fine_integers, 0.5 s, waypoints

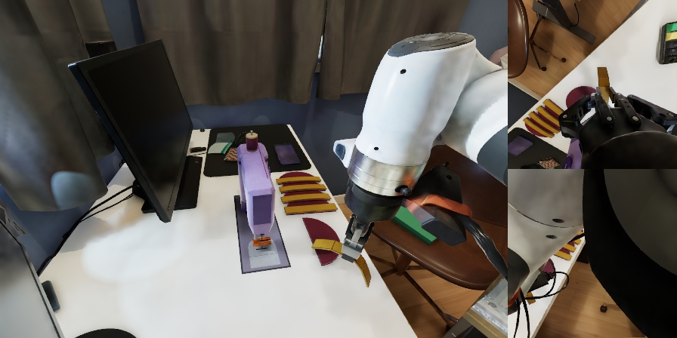R 245 408 96, 2 1 -100, -45 89 0, 25. Camera 98 691 460, 74 -39 -55, -48 -88 -2
24517,40838,9628,-7276,30360,86,2531

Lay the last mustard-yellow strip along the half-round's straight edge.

33755,38935,9249,3021,31249,14,1459
